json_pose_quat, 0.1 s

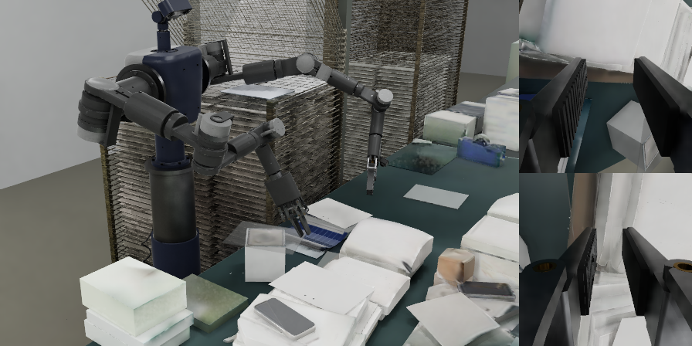R 526 -117 169, 47 1 -88, 88 -4 47, 18. L 678 197 215, 6 -70 -71, 5 -71 70, 32. Camera 943 -1677 951, -32 88 -34, 94 34 0
{"right": {"position": [0.526, -0.117, 0.169], "rotation": [0.164, 0.697, 0.675, 0.179], "gripper": 0.018}, "left": {"position": [0.678, 0.197, 0.215], "rotation": [0.381, 0.924, 0.038, 0.019], "gripper": 0.032}}

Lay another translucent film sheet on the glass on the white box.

{"right": {"position": [0.543, -0.123, 0.172], "rotation": [0.133, 0.713, 0.674, 0.142], "gripper": 0.019}, "left": {"gripper": 0.033}}
